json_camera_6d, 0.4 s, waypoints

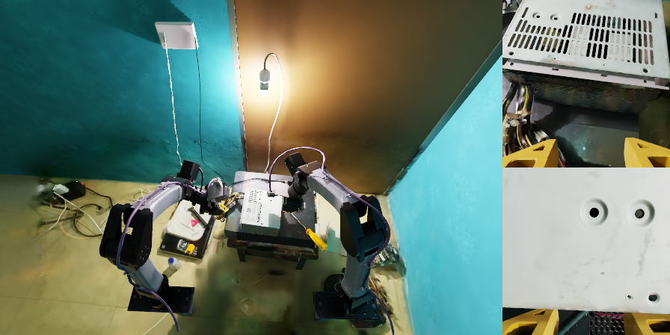R 131 138 1013, -29 53 80, 9 -81 57, 33. L -95 136 971, 79 34 51, 2 82 -58, 33. Camera 999, 1 -55 -83
{"right": {"position": [0.131, 0.138, 1.013], "rotation": [-0.952, -0.241, -0.189, 0.092, -0.814, 0.574], "gripper": 0.033}, "left": {"position": [-0.095, 0.136, 0.971], "rotation": [0.611, -0.469, -0.638, 0.023, 0.816, -0.578], "gripper": 0.033}}

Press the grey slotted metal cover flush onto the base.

{"right": {"position": [0.145, 0.146, 0.997], "rotation": [-0.987, -0.160, 0.003, 0.135, -0.819, 0.557], "gripper": 0.034}, "left": {"position": [-0.068, 0.161, 1.017], "rotation": [0.582, -0.420, -0.696, -0.089, 0.818, -0.568], "gripper": 0.034}}
